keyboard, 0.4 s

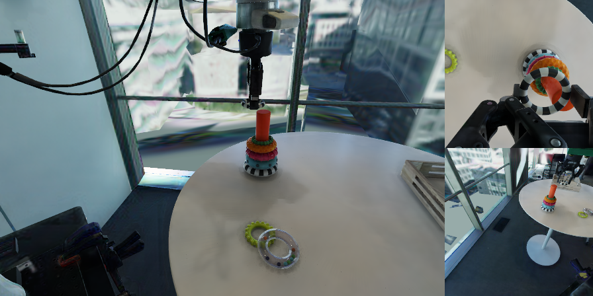R 73 193 594, -1 100 5, 6 -5 100, 62. Camera 428, -1 48 88, 100 3 0

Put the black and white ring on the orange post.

> d12 f11 w18 e2 x40
